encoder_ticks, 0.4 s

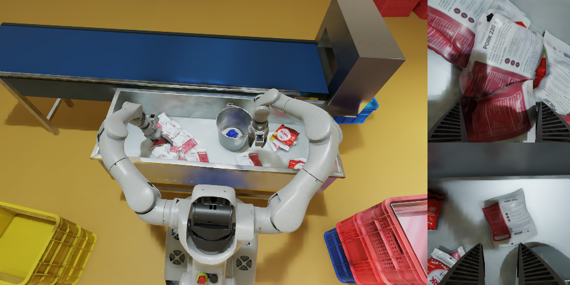R joints 84 -30 -147 -93 3 46 51, 485 -208 198, 3 -10 -99, -1 100 -10, 54. L joints -58 46 147 -65 -119 48 -16, 561 360 30, 14 -22 -97, -14 -97 20, 113. Camera -193 -10 1285, 53 3 -85, 8 -100 1
2999,1712,372,987,2086,2577,2629,54,1394,2571,3719,1309,694,2594,1863,113

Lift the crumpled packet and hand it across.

3004,1665,410,975,2081,2600,2584,55,1381,2574,3721,1304,693,2602,1865,85
